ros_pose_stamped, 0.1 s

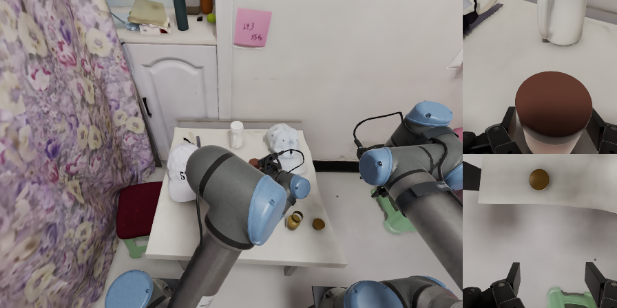R 332 -387 245, 1 0 -100, 98 20 1, 65. L 543 -31 36, 67 47 -57, 57 -82 0, 68. Camera -95 45 896, 64 3 -77, 5 -100 0
right_pose: {position: {x: 0.3324, y: -0.3871, z: 0.2450}, orientation: {x: 0.631, y: 0.775, z: 0.001, w: 0.003}}
right_gripper: {position: 0.0654}
left_pose: {position: {x: 0.5425, y: -0.0306, z: 0.0361}, orientation: {x: -0.845, y: -0.265, z: -0.443, w: 0.139}}
left_gripper: {position: 0.0684}

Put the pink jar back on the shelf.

right_pose: {position: {x: 0.3324, y: -0.3870, z: 0.2450}, orientation: {x: 0.631, y: 0.776, z: 0.000, w: 0.004}}
right_gripper: {position: 0.0655}
left_pose: {position: {x: 0.5426, y: -0.0307, z: 0.0361}, orientation: {x: -0.845, y: -0.265, z: -0.443, w: 0.139}}
left_gripper: {position: 0.0275}
